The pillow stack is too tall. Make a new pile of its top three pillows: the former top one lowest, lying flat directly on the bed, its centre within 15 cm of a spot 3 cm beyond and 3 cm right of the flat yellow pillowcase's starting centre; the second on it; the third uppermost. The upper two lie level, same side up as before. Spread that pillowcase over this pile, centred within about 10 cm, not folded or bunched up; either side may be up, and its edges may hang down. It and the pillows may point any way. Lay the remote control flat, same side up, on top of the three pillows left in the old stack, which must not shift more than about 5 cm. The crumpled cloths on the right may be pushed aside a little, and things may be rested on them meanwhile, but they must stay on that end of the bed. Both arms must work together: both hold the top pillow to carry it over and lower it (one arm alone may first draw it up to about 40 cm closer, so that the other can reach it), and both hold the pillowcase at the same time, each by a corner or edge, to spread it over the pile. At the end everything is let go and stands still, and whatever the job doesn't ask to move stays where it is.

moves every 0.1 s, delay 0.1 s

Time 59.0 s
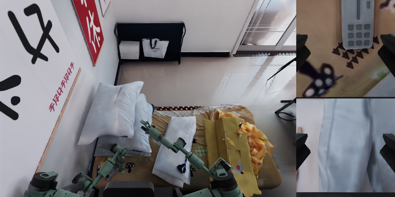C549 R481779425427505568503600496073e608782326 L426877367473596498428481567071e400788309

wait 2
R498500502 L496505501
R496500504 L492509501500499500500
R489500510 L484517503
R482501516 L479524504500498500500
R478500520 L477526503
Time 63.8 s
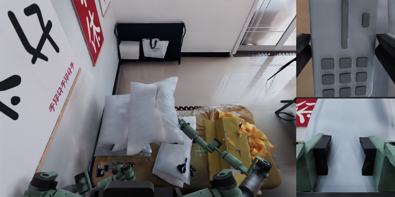C549 R554773431432488573491599508024e658753315 L424848359449574544510454588065e393791307

R555516480 L506442512501512507490
R548521477500501502490 L507441518501509503490
R542527473 L506443520500507501490
R538530471500501501490 L505445524499505500490
R536532470 L505446527498503499490
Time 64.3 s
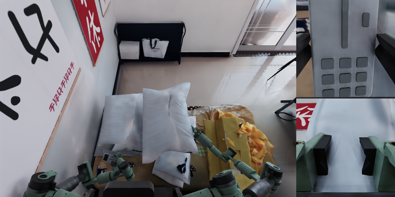C549 R581785419434488574493599510024e666747303 L427818367453569554531456584065e396785322

R535534470500501502490 L505448532497502497490
R534534470 L505449534497502496490e513476534
R532533472500501502490 L505453539496502495490e511475532
R530533474 L504459541494502494490
R520537481 L503463547492504493490
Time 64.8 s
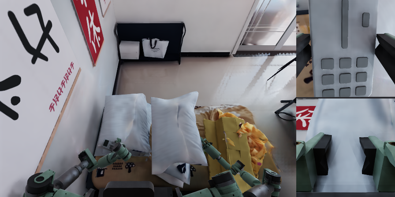C549 R601805402436486575492599511024e662754296 L430790387461577550533461586065e401771343

R512539488 L503469551491505493490
R506537492 L502477555490507493490
R505535495 L501485556490509494490
R502524497 L500493558489511494490
R501512499 L500500557487513494490
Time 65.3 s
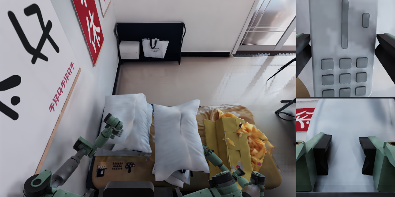C549 R604823398436486575489599509024e652766297 L431780415477590537543475587065e400756359

R498505500 L500505555488513493490e494475519
L500510551490512494490e496477516
L500519532494507496490
L500523516497504498490
L500519505
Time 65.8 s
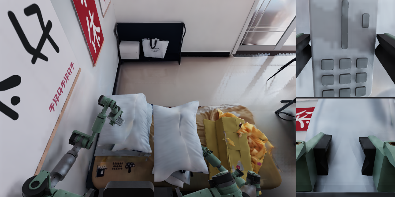C549 R604824397435485575489599509023e649768298 L431786436490596527556483581065e396747366

L500511502
Re501500495 L500505500
Re501500495
hold
hold
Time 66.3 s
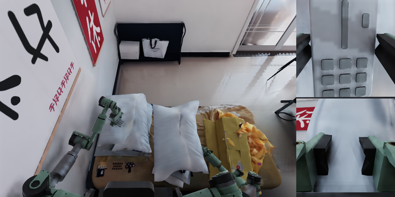C549 R604824397436485575489599510023e648769298 L430790437491596525557484581065e396748365

hold
hold
hold
hold
R501503501496501501490 L500504500
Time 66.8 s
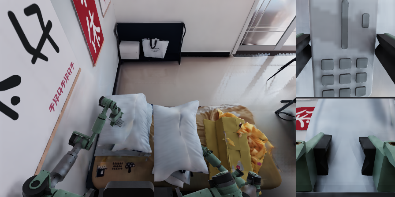C549 R604824398435485575489599510023e649768298 L430790437491596525557484581065e396749365

R503506503493501502490 L500508500
R505511505489500503490 L501515499500499500490
R506515506486499504490 L502520499
R504515503491499503490 L501517499
R501515501497500502490 L500513499
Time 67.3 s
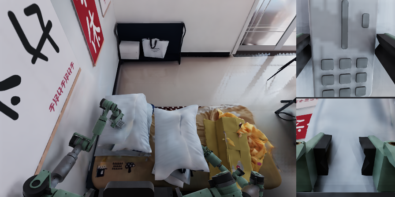C549 R607830400436496577487599494023e651766298 L431797437491596525556484581065e396751363

R499510501 L500508500
R497507500 L500505500
R499504500 L500502500
hold
hold
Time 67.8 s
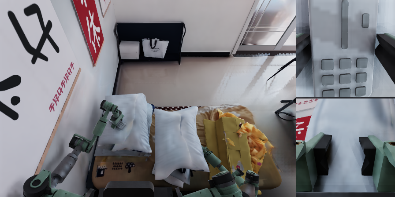C549 R607833400437495577485599493023e648769300 L431799437491596526556484581065e395753362

hold
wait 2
R500502500499500500507 L500500500500499500514
R500503500 L500499500
R499503500499500499516 L501490498500500500509
R499503500499500499515 L502482495500500500505
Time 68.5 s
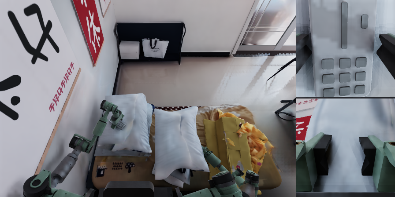C549 R607834400437496578486599494027e648769300 L431799436490596525556484581072e396752362

R500503499498499500529 L503472493
R500503499498499500521 L504466491
R502503498498500500532 L513477485501499499496
R504503496499500501522e499502494 L521488480502499498500
R511502486498500500515e503499489 L531506471503500498487
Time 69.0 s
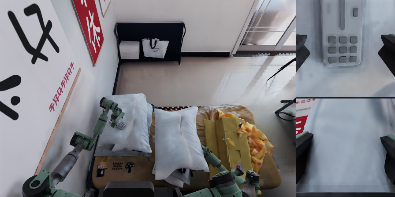C549 R607835400436498577488599492071e649768298 L437786430492596527555482581071e400752362

R518502478 L537519465504500497488
R521502472497500500500 L541522460505501496482
R524501471 L541521459505501496490
R526508475499503495500 L541521458505501496483
R524514482501505490500 L540519459506501495489
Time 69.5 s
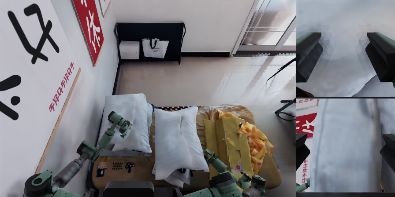C549 R618837387437502578492599491074e652767291 L457796410498593536554471579044e407765347

R524526495504510481500 L539521459507500494481
R524537506506515474500 L539523458507500494488
R524541509506516472500 L538526459509500492480e495527462
R523543508505515471500 L537528460511500491489e487527462
R523540508502515471500 L534532461513500490486
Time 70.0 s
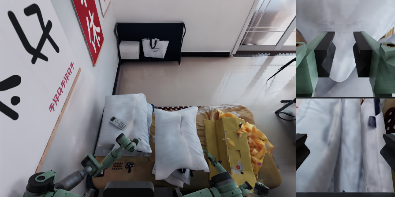C549 R630852388459516590535594500074e650768283 L476807391509587549549453574016e409778328

R522537506500515472500 L534532461514500487494
R521533504497513474500 L533532459516501485491
R518531503494512475500 L533531459518502484500e464521458
R515525503491510477500 L529528460517504484500e465515466
R513521502488509479500 L527522463517505484500
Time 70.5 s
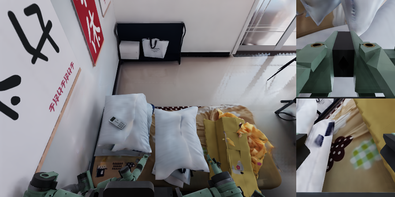C549 R642870392494532595578561484074e641774276 L495822371531563572532422554000e396791304

R510516501485507482500 L517514473511503490500
R507514500482506485500 L509507483506503495500
R505510501481504488500 L504502495503501497500e497502479
R502509501481502491500 L501502499e500501479
R502508501480499493500
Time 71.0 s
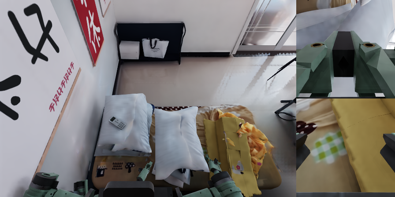C549 R646877394517557581591522465074e633778267 L502827361542546578522411541000e389794292

R501509501478498494500
R503510502476494496500
R501511504475490498500 Le501500489
R504508504479487500500 Le502500487
R505505504483485503500
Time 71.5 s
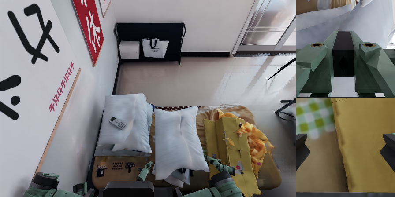C549 R646883395513586550597499477074e628781278 L501827361542546578522411541000e389794288

R503504501488490503500
R502499504495496502500
hold
hold
hold
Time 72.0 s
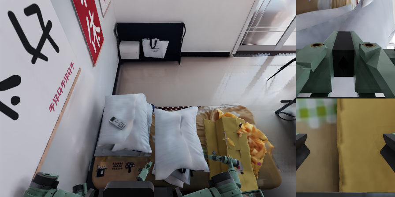C549 R647884395506591541599499488074e636777289 L501827361542546578522411541000e389794287

hold
hold
hold
R498504502 L502503505
R497508504500499500500 L505506510
R494515509 L511511519
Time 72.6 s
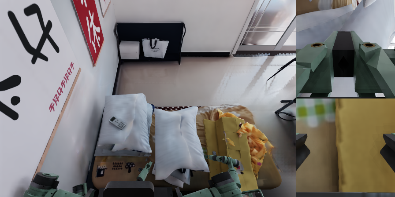C549 R648886395506591540599499488074e635778291 L502829363542546578523411541000e391794289

R493520513500498501500 L516514526
R495518512 L514513525
R498514509 L512510521
R499514507 L508507514
R499514507 L505503508
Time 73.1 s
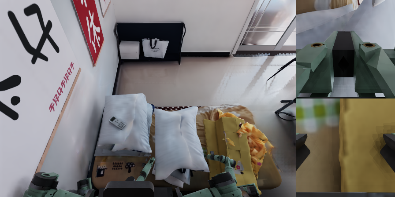C549 R646895400504592540600500490074e631779299 L508835374542546578522411541000e396792295

R499513507 L502501503
R500513507
R500510506
R499506505
R499503503
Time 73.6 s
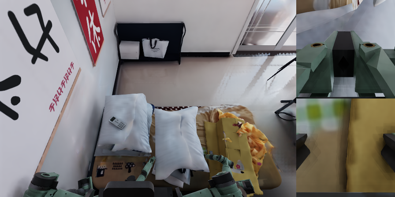C549 R646901403504592540599500490074e628780305 L509836375542546578522411541000e397792296

hold
hold
hold
R500500500500500500460
R500500499500500500460
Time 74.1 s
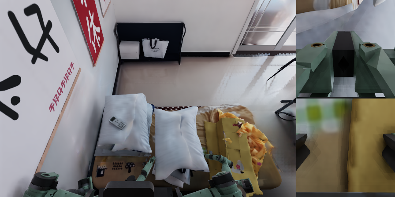C549 R646901403505591541600499490066e628780306 L509836375542546578522411541000e397792296

R500500500500500500460
R499500500500500500460
R499501499500500500472
R499501498500500500488
R500500499500500500492
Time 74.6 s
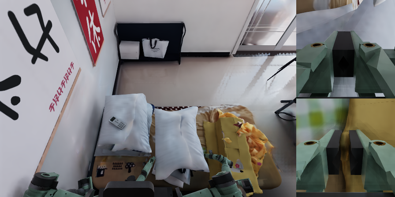C549 R646900404504591542600500490008e628780306 L509836375542546578522411541000e397792296

R500501499500500500492
R500501499500500500492
hold
hold
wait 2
R501496500500500501492
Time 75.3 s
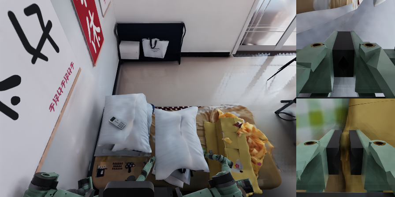C549 R646900404504591542600500490008e628780306 L509836375542546578522411541000e397792296

R501493500500500502492
R503483500500500506492
R505473501501499510492
R508468501502499512492
R508465502502500512492
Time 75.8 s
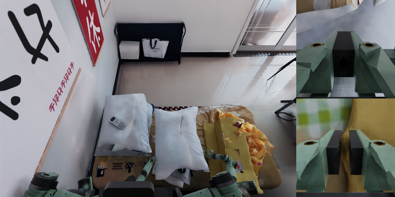C549 R645894402493591541599511492008e633777303 L509836375542546578522411541000e397792296

R507461501502500512492
R506458500502499512492
R505454497501499511492
R504447497501498511492
R504444496501498510492e517486489
